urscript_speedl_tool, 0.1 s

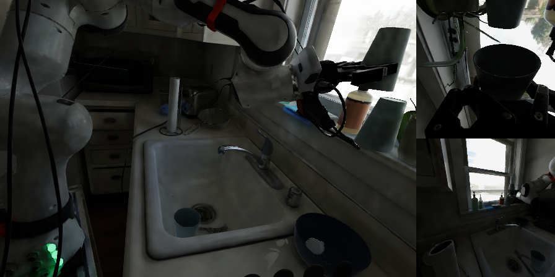R 407 13 524, 95 -30 -1, 1 0 100, 78. Camera 479, 5 42 91, 99 -11 0

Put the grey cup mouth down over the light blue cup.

speedl(in_tool([0.038, 0.006, 0.110, -0.08, -0.02, 0.06]), a=5)
rq_move(145)
